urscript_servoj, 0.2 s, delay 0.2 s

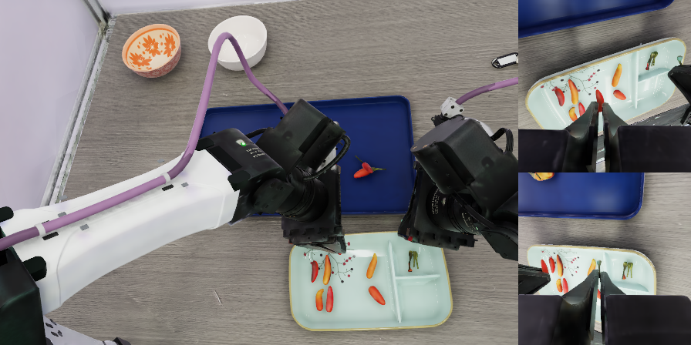R joints 43 85 51 -23 2 49, 236 -49 78, 41 35 -84, -1 -92 -39, 3. L joints -42 94 61 -37 9 -43, 217 44 71, 15 -35 -92, -4 -94 35, 5. Camera 0 0 704, 44 22 -87, 10 -97 -20
servoj([0.7547, 1.4885, 0.8899, -0.4012, 0.0347, 0.8491]) # right
rq_move(247) # right
servoj([-0.7244, 1.6358, 1.0644, -0.6373, 0.1621, -0.7450]) # left
rq_move(239) # left

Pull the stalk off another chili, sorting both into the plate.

servoj([0.7809, 1.5052, 0.8291, -0.4365, 0.0773, 0.8315]) # right
rq_move(255) # right
servoj([-0.7968, 1.6313, 0.9830, -0.6151, 0.0662, -0.8373]) # left
rq_move(244) # left
